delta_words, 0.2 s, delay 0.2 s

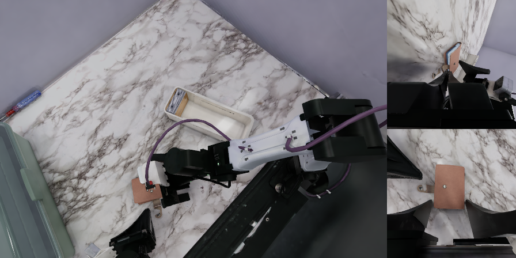R -87 722 67, -75 62 -23, -29 0 96, 87. L -134 706 -21, -26 58 78, -18 -82 55, 0. Camera 752, 0 95 31, 100 0 0

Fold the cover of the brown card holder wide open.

R left 1 up 1 tipaway 0 close 5 L tipaway 0
